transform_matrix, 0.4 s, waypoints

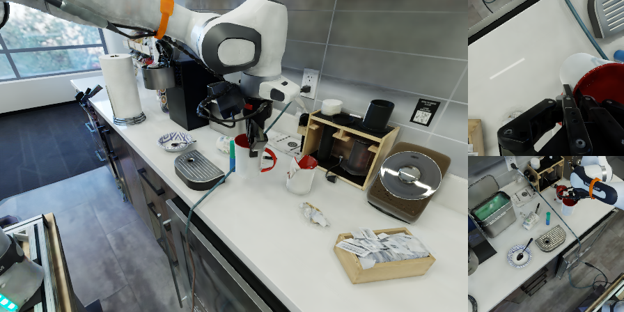R 617 -205 185, 3 6 -100, 46 88 7, 6. Camera 241 -588 511, 53 66 -54, 78 -62 1
matrix: -0.885 0.465 0.025 0.617 0.465 0.883 0.062 -0.205 0.006 0.066 -0.998 0.185; gripper: 0.006

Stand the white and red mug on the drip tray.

matrix: -0.908 0.417 0.029 0.603 0.418 0.906 0.058 -0.172 -0.002 0.064 -0.998 0.205; gripper: 0.000
